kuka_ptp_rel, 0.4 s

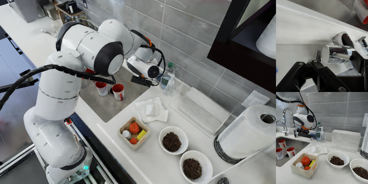R joints 2 33 12 -113 91 146 -106, 639 242 252, 33 71 -62, -64 65 40, 59. Camera 76 -370 1047, 41 45 -79, 74 -68 0

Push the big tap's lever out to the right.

PTP_REL {A1 0.93, A2 -3.19, A3 1.92, A4 -3.39, A5 2.96, A6 1.92, A7 -0.92}
GRIP(58.7)
